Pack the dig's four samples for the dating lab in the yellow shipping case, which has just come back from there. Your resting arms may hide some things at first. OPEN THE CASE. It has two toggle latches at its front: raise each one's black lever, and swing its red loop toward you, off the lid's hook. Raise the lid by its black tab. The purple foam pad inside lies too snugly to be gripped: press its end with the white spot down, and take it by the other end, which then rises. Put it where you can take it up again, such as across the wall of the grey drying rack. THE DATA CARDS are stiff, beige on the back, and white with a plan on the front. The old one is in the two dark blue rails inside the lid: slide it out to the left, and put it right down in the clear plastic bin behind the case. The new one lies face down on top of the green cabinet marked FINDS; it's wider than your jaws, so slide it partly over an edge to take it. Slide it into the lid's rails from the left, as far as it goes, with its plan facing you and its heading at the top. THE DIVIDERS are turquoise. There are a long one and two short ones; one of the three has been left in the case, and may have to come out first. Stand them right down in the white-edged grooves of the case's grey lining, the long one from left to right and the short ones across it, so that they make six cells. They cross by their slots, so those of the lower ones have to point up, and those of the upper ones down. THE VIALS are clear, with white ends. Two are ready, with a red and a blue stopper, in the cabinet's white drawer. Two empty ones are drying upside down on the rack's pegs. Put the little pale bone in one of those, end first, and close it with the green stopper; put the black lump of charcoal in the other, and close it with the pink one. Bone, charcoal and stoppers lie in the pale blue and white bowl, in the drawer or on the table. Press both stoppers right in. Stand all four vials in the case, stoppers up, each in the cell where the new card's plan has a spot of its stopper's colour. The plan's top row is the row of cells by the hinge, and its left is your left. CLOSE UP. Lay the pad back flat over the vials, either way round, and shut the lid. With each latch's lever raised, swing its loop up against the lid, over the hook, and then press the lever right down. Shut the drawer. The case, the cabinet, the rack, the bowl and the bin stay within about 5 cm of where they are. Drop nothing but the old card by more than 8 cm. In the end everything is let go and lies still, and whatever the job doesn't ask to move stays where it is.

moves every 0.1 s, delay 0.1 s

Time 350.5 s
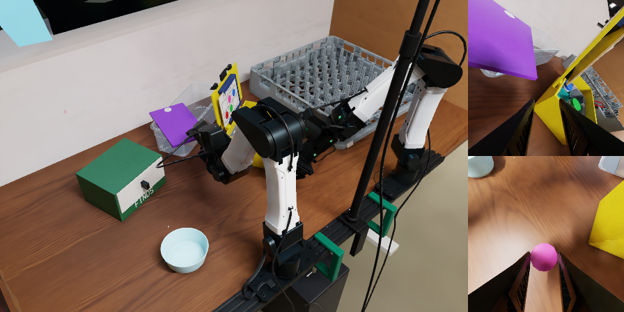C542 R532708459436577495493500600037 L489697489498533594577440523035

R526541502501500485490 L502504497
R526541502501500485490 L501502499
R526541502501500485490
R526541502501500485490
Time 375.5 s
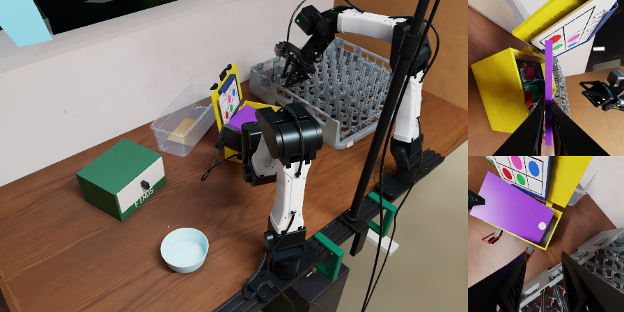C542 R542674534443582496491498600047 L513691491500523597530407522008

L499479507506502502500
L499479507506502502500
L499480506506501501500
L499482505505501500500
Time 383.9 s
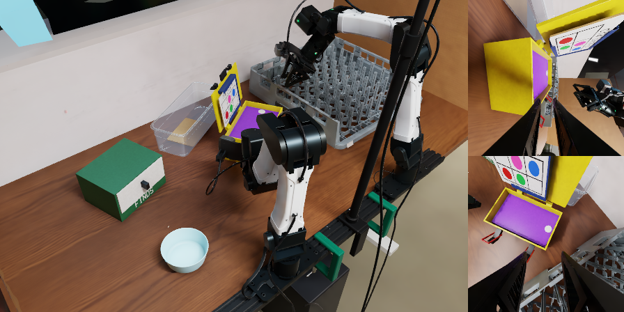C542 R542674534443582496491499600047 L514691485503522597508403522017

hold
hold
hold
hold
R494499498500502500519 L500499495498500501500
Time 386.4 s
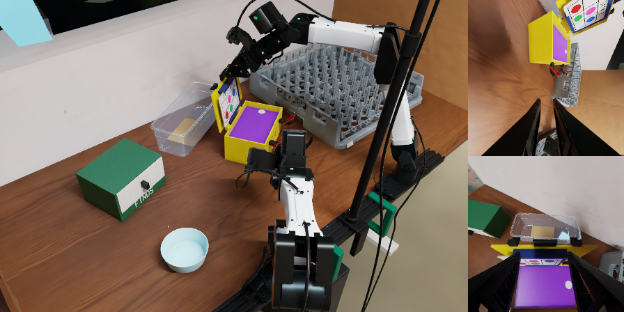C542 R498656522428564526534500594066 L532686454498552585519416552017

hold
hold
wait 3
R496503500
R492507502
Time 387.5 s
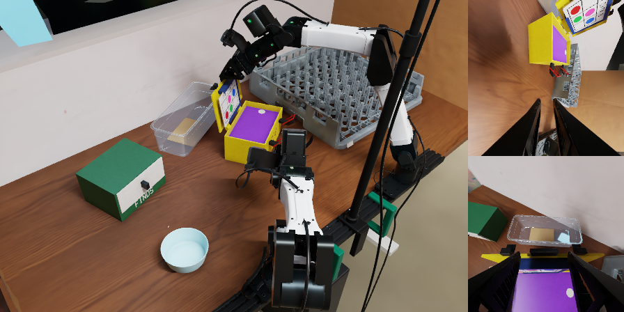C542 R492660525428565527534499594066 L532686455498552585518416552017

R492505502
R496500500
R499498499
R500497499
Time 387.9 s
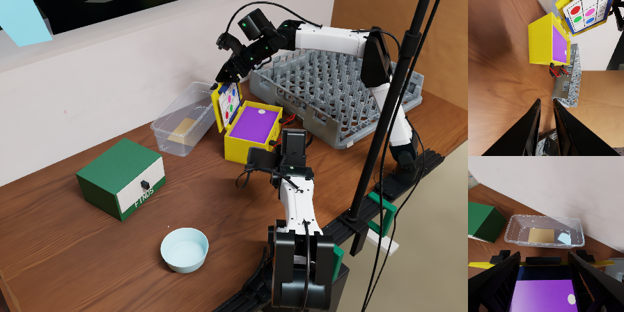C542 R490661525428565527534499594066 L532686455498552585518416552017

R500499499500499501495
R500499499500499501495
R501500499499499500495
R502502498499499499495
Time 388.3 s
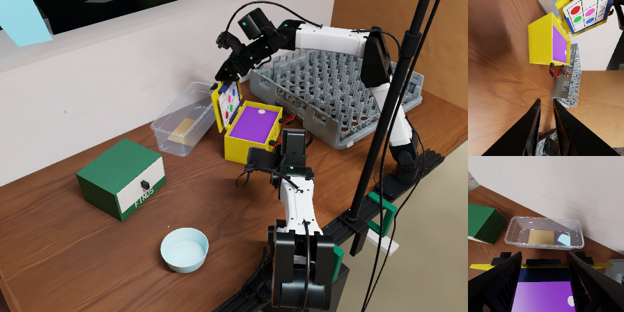C542 R490661526428564527534499594061 L532686455498552585518416552017

R502501499499499500495
R502501499499499500495
R502501499499499499495
R502501499499499499495
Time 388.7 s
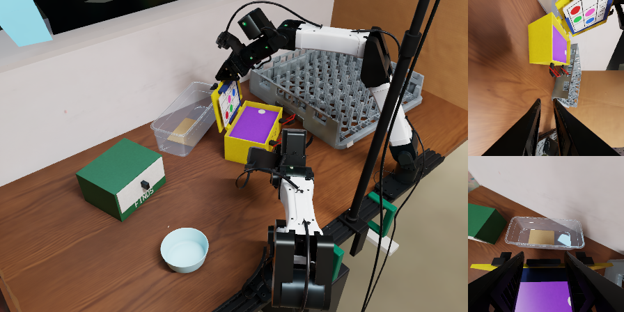C542 R490661525428564527534499594054 L532686455498552585518416552017

R501501499500499500495
R500499499500500500495
R500500499500500500495
R501500500500500500495
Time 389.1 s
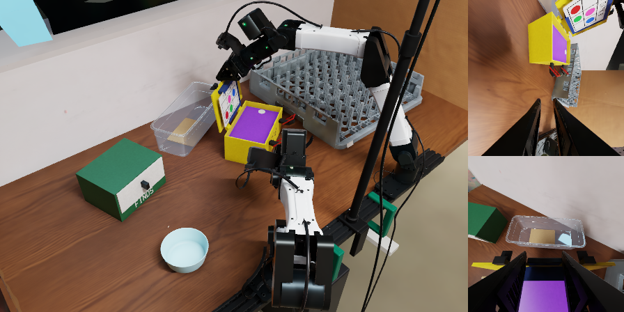C542 R490661525428564526534500594047 L532686455498552585518416552017

R501500501500500500495
R501500500500500500495
R500500499500500500495
R508499497500500499495
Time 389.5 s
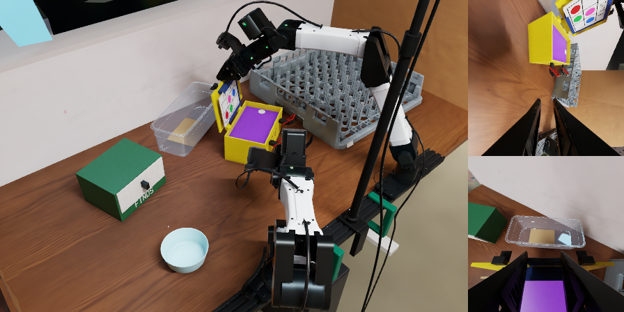C542 R490661525428564526534500594045 L532686455498552585518416552017

R516498494500500499508
R530498490499500498500
R540499486499500496500
R543502484499500496500
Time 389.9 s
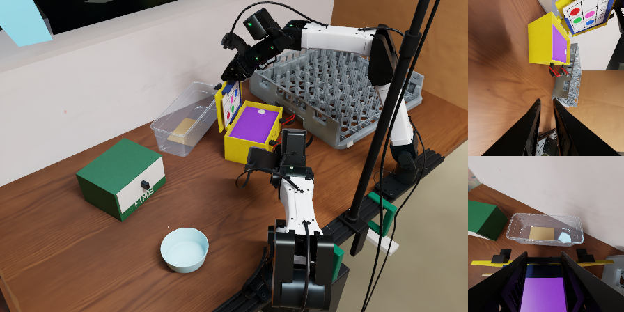C542 R497661523429565526534500594045 L532686455498552585518416552017

R543505484499499496500
R542510485499499496500
R540513484499499496500
R538517485499498496500
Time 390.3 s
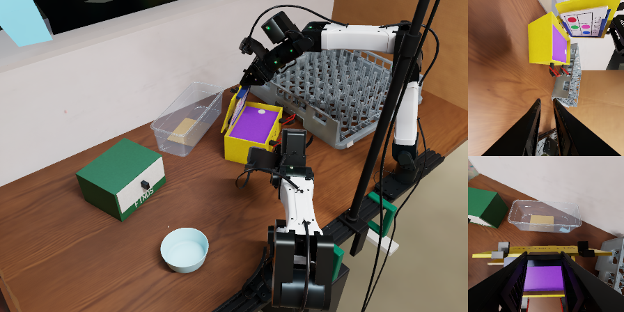C542 R511664518432569526535500594045 L532686455498552585518416552017

R537520485499498496500
R534525486499498496500
R532529487499498496500
R529533488498498496500
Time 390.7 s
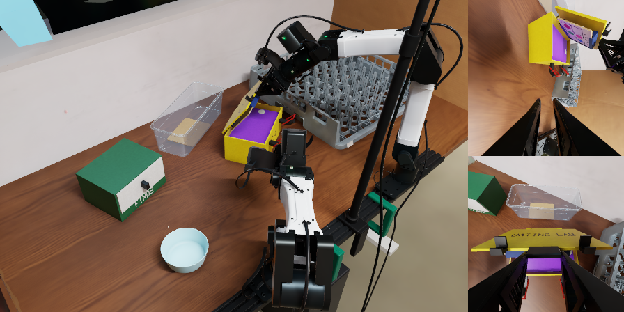C542 R523671514434571525535499594045 L532686455498552585518416552017

R528538488498498495500
R524542490498499495500
R522546491497499494500
R517548492497499494500
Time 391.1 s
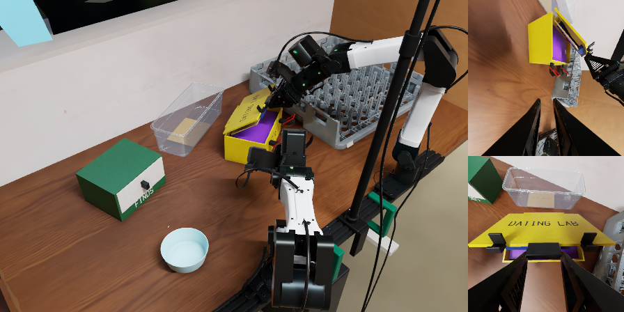C542 R531681511436572525535499594045 L532686455498552585518416552017

R514550493497498493500
R509542496498498495500
R504536497498498495500
R502532498498498496500
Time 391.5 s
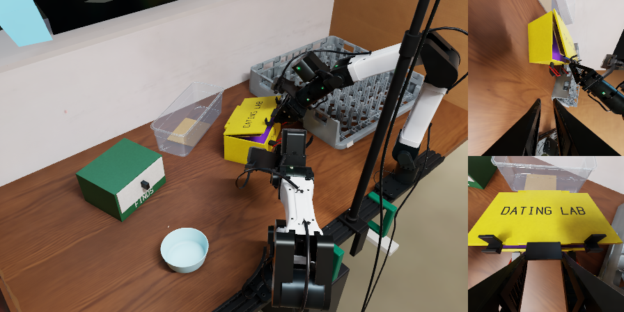C542 R535691509438575523535500594045 L532686455498552585518416552017

R501530499499499496500
R500521499
R500513500
R499507501
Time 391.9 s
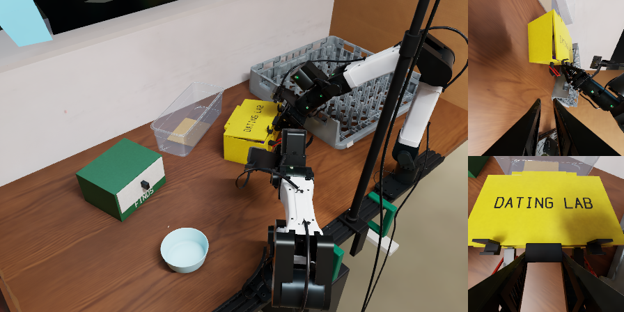C542 R536698509440577522534500594045 L532686455498552585518416552017

R499507501
R499507501
R500507502
R500506502
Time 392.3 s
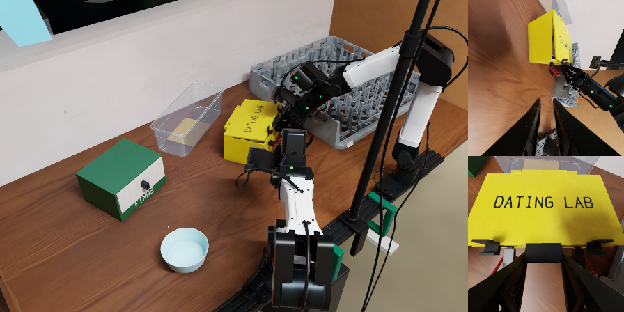C542 R536699509441578521534500594045 L532686455498552585518416552017

R499503501
hold
hold
hold
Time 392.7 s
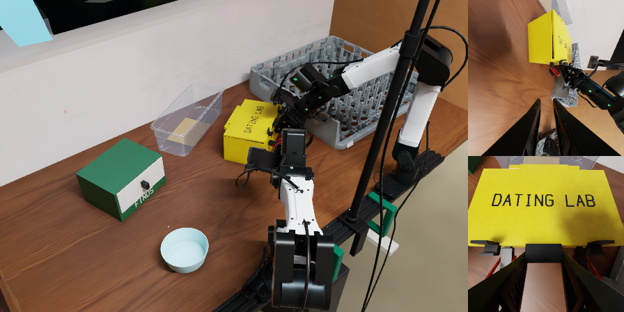C542 R536701509442578521534500594045 L532686455498552585518416552017

R499499502
R499499502
R499498501
R499498501
R499498501
R500502500
R501506499
R501505500
R501504500
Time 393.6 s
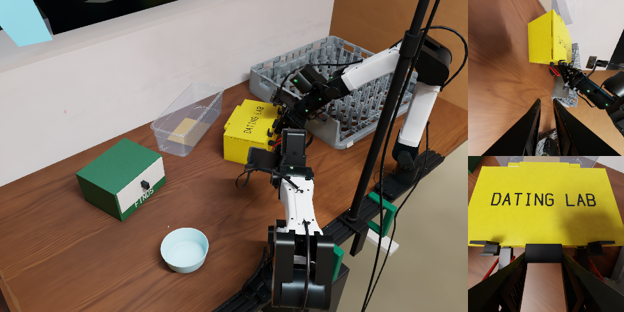C542 R536701509441578521534500594045 L532686455498552585518416552017

R501502499
hold
hold
hold
R501501500500500500514
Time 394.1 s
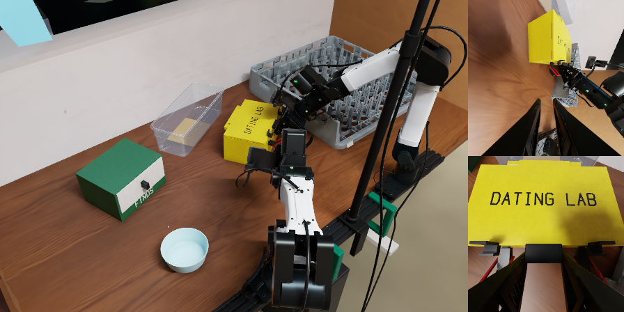C542 R536702509441578521534500594045 L532686455498552585518416552017

R501501500500500500510
R509499496
R516496494499500500500
R527487486500501503460
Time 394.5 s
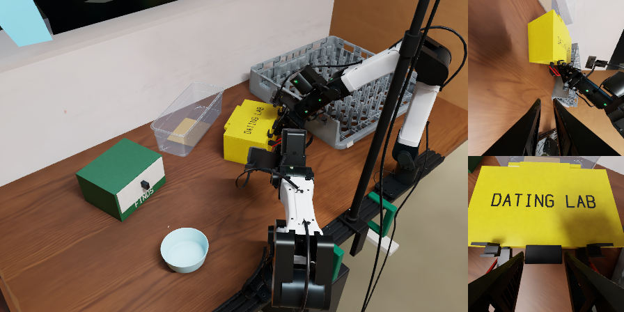C542 R537703508441578521533499594056 L532686455498552585518416552017

R534476480502501506460
R535475470502501508466
R531480463502501509484
R516492459500502506500
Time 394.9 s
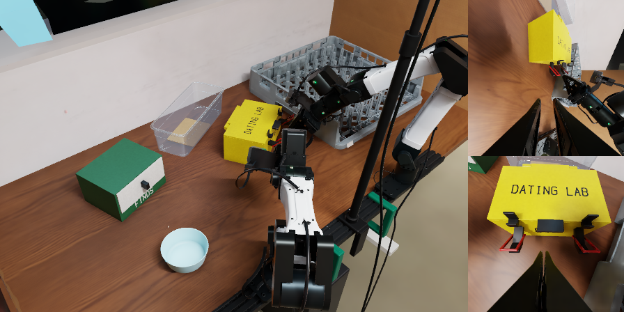C542 R547696499434572522531498595000 L532686455498552585518416552017

R502498462499504503500
R493506478498506501500
R490509493498508501500
R495509502498508500500
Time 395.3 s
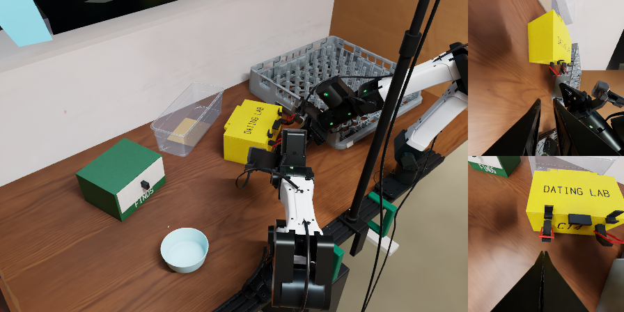C542 R545696488431570521529499596000 L532686455498552585518416552017

R501507502498506499500
R502501502499505500500
R502500502499504500500
R502500501499503500500
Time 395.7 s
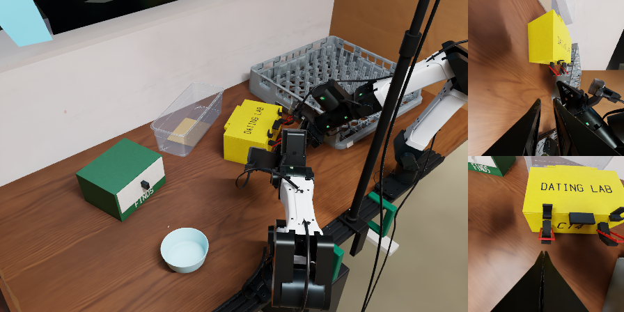C542 R545698488433571523531499595000 L532686455498552585518416552017

R502500501499503500500
hold
hold
hold
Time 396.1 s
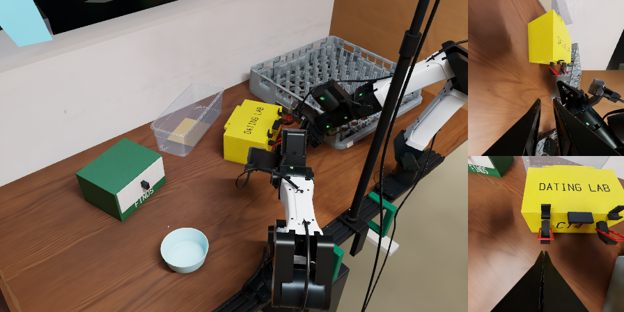C542 R545698489433570524534500594000 L532686455498552585518416552017

hold
hold
R498504501
R494507503500501500500
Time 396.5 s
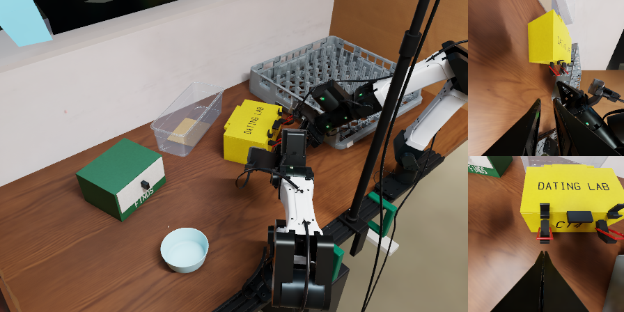C542 R545698489434571524534500594000 L532686455498552585518416552017

R492511504
R492514505500502500500
R494510504
R498507503
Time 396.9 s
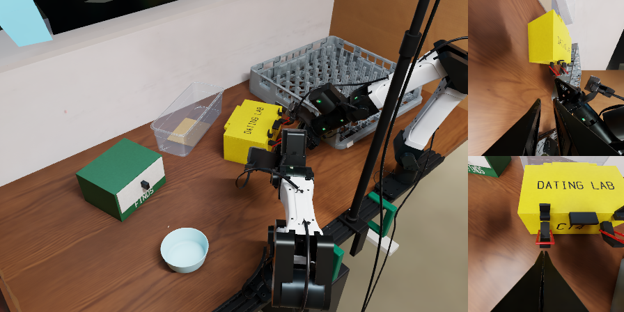C542 R542701490434570525535500594000 L532686455498552585518416552017

R495499504
R490494505
R487491506496500491500
R483486507493500482500
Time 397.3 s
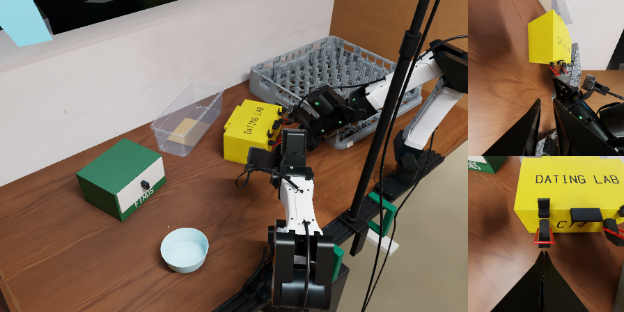C542 R543703489440576524536499593000 L532686455498552585518416552017

R475478508492500483500
R471477509492500486500
R472482508492500487500
R473486507491500486500
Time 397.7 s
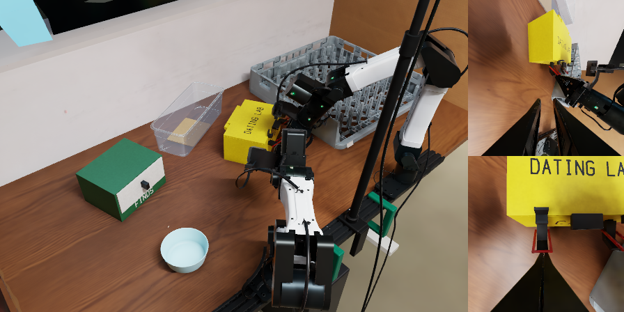C542 R539699492463591518536496593000 L532686455498552585518416552017

R473489507492500489500
R473491508492500491500
R480494506494500496500
R484496504496500501500
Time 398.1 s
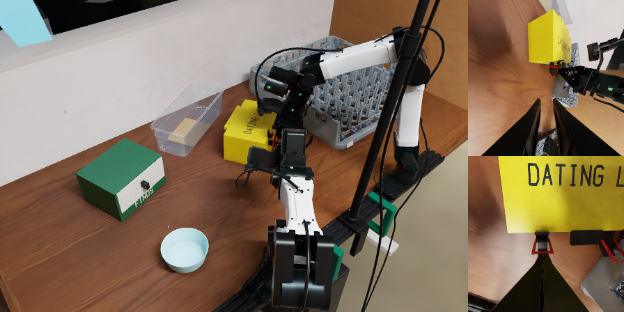C542 R534698493478597513536496593000 L532686455498552585518416552017

R494496500499499507500
R498496499501499511500
R510498495504499520500
R519495492507499528500
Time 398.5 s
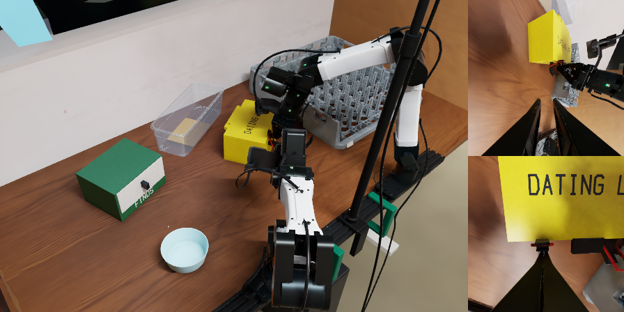C542 R533699494467593515537498593000 L532686455498552585518416552017

R521493491507499524500
R518495492505499517500
R508498496503499509500
R504499499502500504500
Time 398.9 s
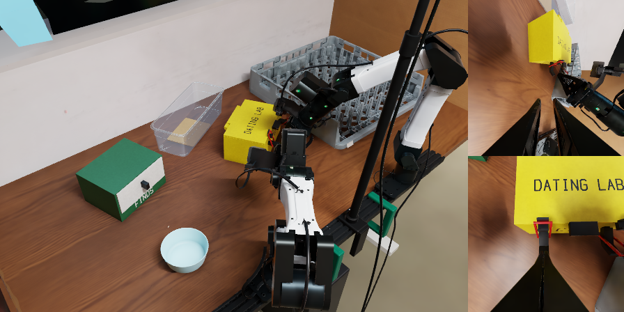C542 R540698491447582520536500593000 L532686455498552585518416552017

R498496501
R497495501
R497494501
R497494501
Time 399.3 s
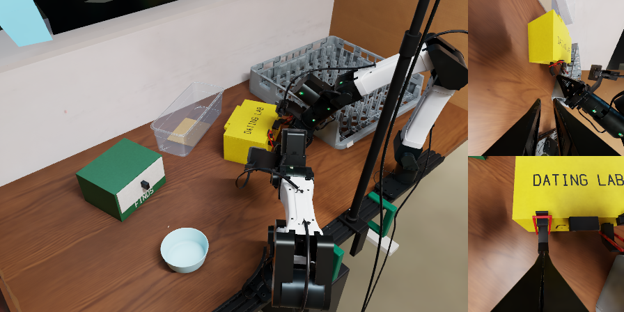C542 R540698491447582521536500593000 L532686455498552585518416552017

R498495501
R499497500
R499499500
hold
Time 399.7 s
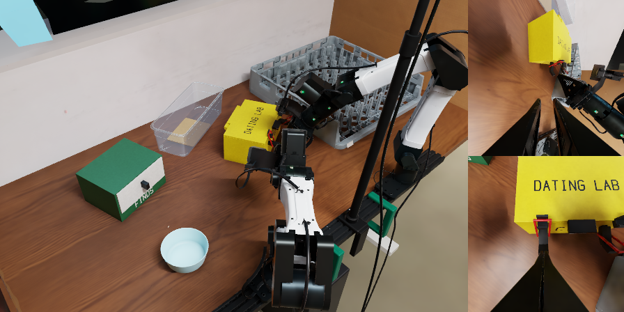C542 R539697491445581521536500593000 L532686455498552585518416552017

hold
hold
R499506500499500499500
R497512501499500498500
R497517501499500496500
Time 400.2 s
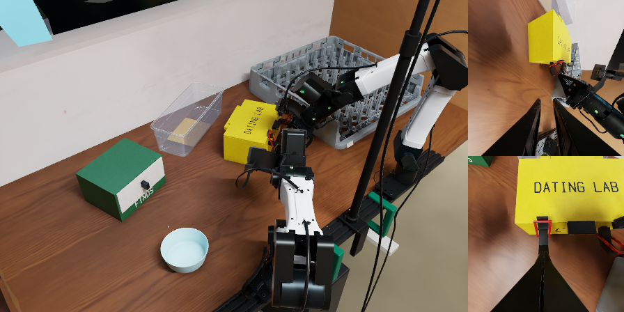C542 R539697491444580522536500593000 L532686455498552585518416552017

R498523500498500494500
R498524500498500494500
R497523501499500495500
R497524501499500495500
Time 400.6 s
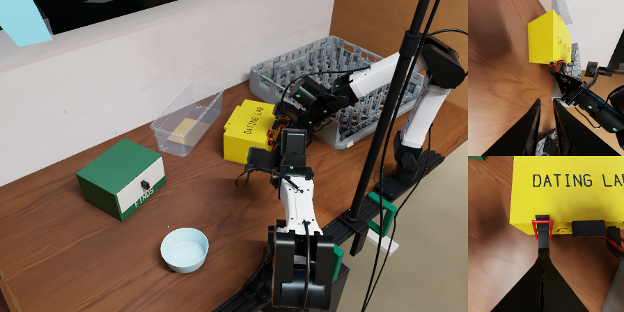C542 R537702492446582521536500593000 L532686455498552585518416552017

R499526501498500494500
R498527501498500494500
R497526502498500495500
R495524502499500496500
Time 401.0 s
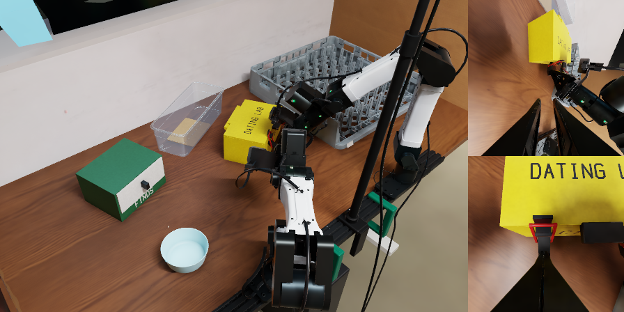C542 R535707492448583521536499593000 L532686455498552585518416552017

R494522503499500497500
R491519504499500499500
R489515505500500501500
R492511504
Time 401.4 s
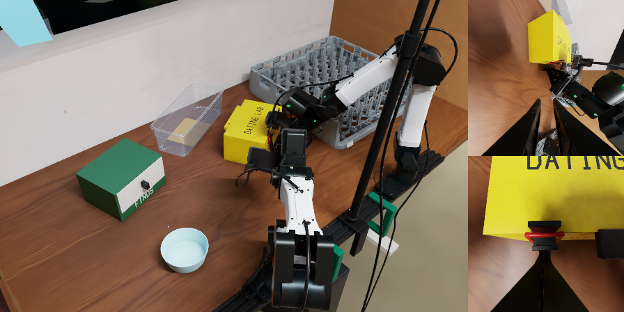C542 R532711493447582521536500593000 L532686455498552585518416552017

R496509502
R497507502
R497506501
R497506501
R497506502
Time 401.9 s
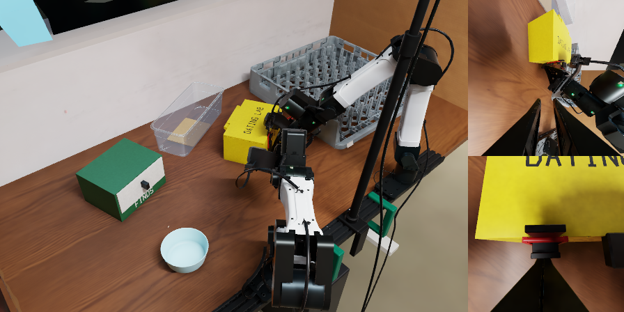C542 R532712493447582521536500593000 L532686455498552585518416552017

R497505501
R497503501
R498503501
R498503501
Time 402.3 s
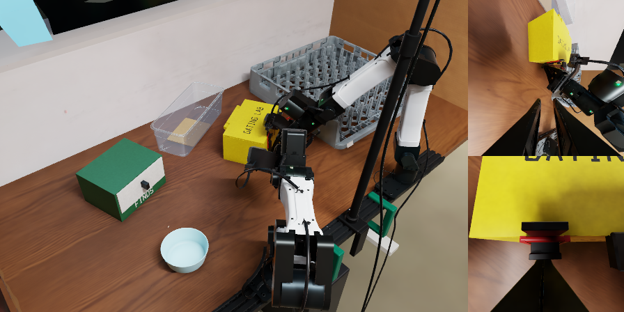C542 R531712493447582521536500593000 L532686455498552585518416552017

R498503501
R503499500500500501500
R508495498500499502500
R518487495501499504500
R527478492502498506500
R532468500503498509500
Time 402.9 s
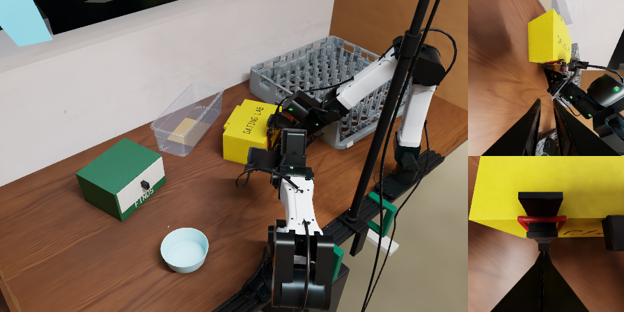C542 R536710492445580522536500593000 L532686455498552585518416552017

R536466508503498510500
R538470519503498509500
R539475523502497507500
R533484530501495503500
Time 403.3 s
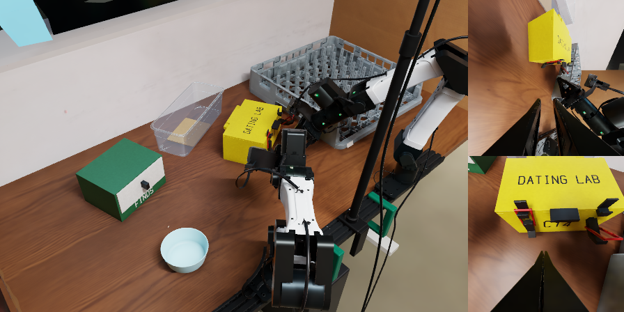C542 R548699499436571528540500592000 L532686455498552585518416552017

R527490534501493501500
R520496537500492500500
R514495538500490500500
R500498525500490501500
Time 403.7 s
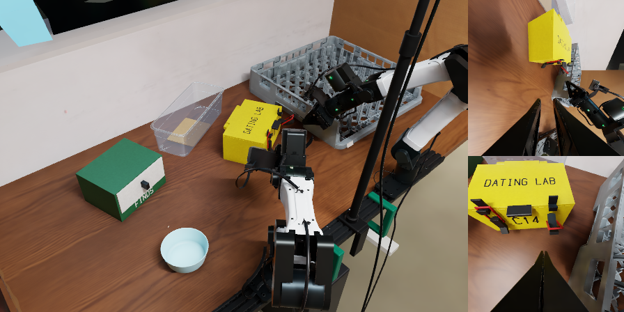C542 R559698515438572530543499590000 L532686455498552585518416552017

R488499512500490502500
R486497501500491503500
R489493501500494503500
R492490501501496503500
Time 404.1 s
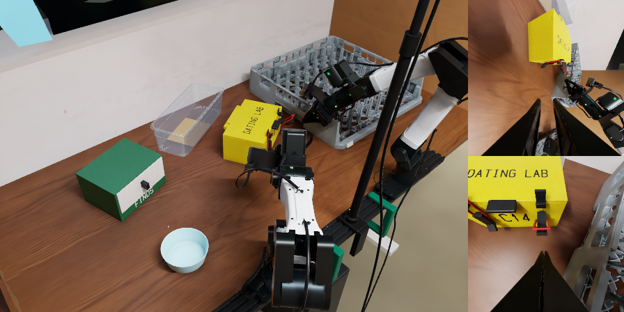C542 R558701517437573526537499593000 L532686455498552585518416552017

R493490502501497503500
R493490502500497503500
R494491502500497503500
R495493501500498502500
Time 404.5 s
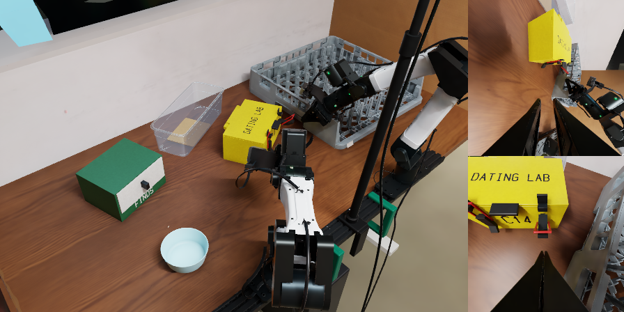C542 R556699518435571526536499593000 L532686455498552585518416552017

R498497499
hold
hold
hold
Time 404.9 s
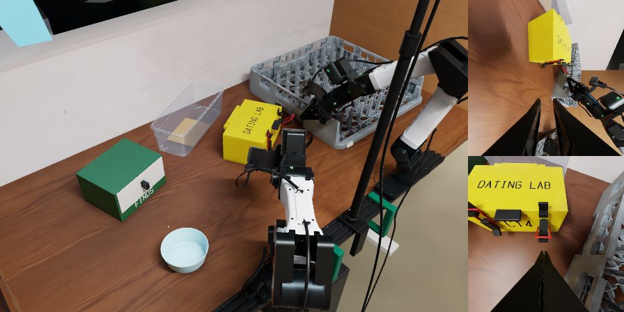C542 R556698518434570525535500594000 L532686455498552585518416552017

hold
hold
hold
R496504501
R492507502
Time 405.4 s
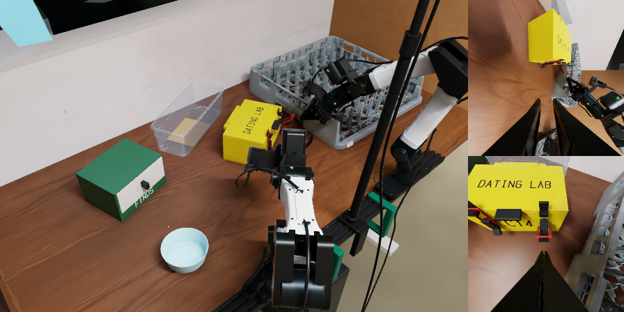C542 R556698518434571525535500594000 L532686455498552585518416552017

R489510503
R488509503
R492505502
R496502502
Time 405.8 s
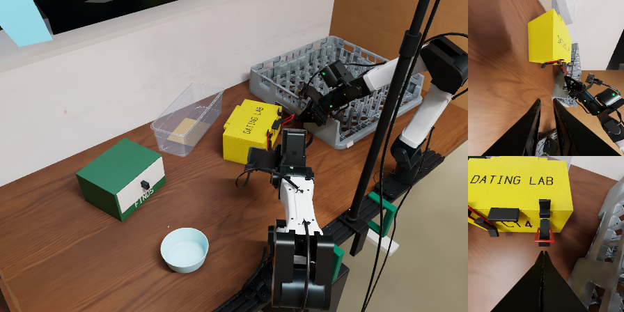C542 R553702518434571523533501594000 L532686455498552585518416552017

R494495505
R490492506
R488490507498503490500
R490493505494503480500
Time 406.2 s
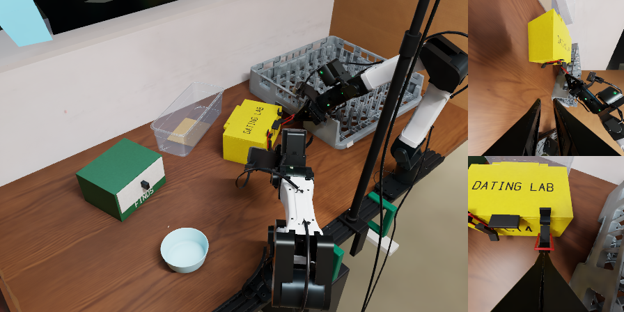C542 R551700519435572522533501594000 L532686455498552585518416552017

R487491509495503478500
R486489513497503480500
R486492513497503480500
R486495512497503480500
